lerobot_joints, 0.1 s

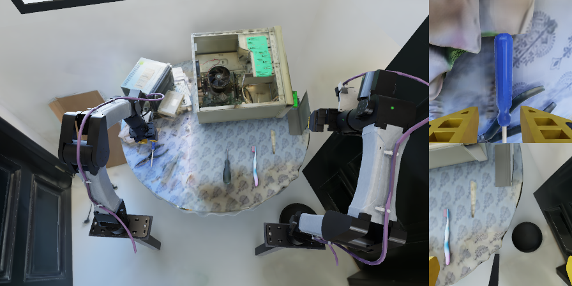R joints -13 76 97 -82 -5 -10, 275 -355 321, 49 -2 -87, -2 -100 1, 93. L joints -3 109 72 -51 9 -10, 343 266 42, 3 -17 -99, 13 -98 17, 29. Camera -136 -10 886, 50 0 -87, 5 -100 3
{"right_j1.pos": -12.8, "right_j2.pos": 76.0, "right_j3.pos": 97.2, "right_j4.pos": -82.2, "right_j5.pos": -5.4, "right_j6.pos": -10.4, "right_grip.pos": 100, "left_j1.pos": -2.9, "left_j2.pos": 108.7, "left_j3.pos": 71.6, "left_j4.pos": -50.5, "left_j5.pos": 9.5, "left_j6.pos": -10.4, "left_grip.pos": 31}

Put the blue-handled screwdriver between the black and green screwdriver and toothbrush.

{"right_j1.pos": -12.8, "right_j2.pos": 76.0, "right_j3.pos": 97.2, "right_j4.pos": -82.2, "right_j5.pos": -5.4, "right_j6.pos": -10.4, "right_grip.pos": 100, "left_j1.pos": -4.0, "left_j2.pos": 110.0, "left_j3.pos": 68.8, "left_j4.pos": -46.2, "left_j5.pos": 9.3, "left_j6.pos": -12.0, "left_grip.pos": 32}
